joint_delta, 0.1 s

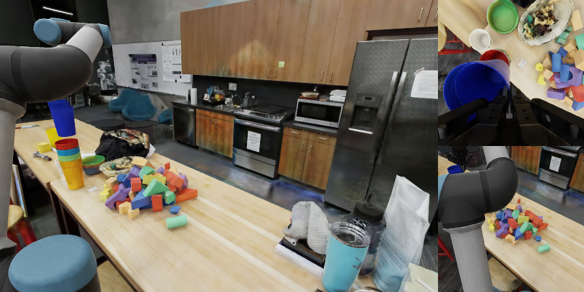R joints -137 -56 38 -72 -87 13, 418 592 412, -4 5 -100, 49 -87 -6, 3. Camera -145 -393 562, 84 42 -33, 46 -89 2

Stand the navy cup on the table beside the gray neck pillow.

R494491498508500496498
